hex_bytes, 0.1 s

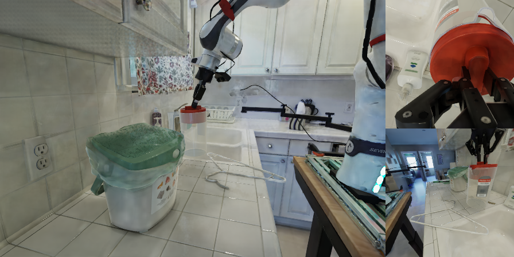R 9 87 864, -32 95 -4, 14 0 -99, 24. Camera 370, 0 22 97, 100 -1 0

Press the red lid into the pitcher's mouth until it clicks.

8678907AE8207F9877FFB
